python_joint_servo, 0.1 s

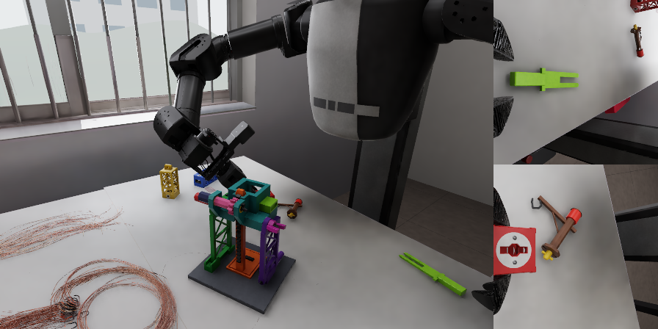R joints 104 -144 -64 -80 -20 -39 71, 231 -106 70, -66 24 -71, 34 94 0, 43. L joints -10 74 -83 -49 32 -81 -48, 79 378 39, -16 -83 -53, -98 19 0, 36. Camera 712 435 479, -57 -73 -38, -79 61 1
right.servo_j([1.821, -2.518, -1.119, -1.388, -0.348, -0.675, 1.243])
right.gripper.move(0.043)
left.servo_j([-0.183, 1.285, -1.445, -0.848, 0.550, -1.407, -0.845])
left.gripper.move(0.036)

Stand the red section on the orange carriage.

right.servo_j([1.807, -2.506, -1.120, -1.416, -0.356, -0.659, 1.250])
right.gripper.move(0.029)
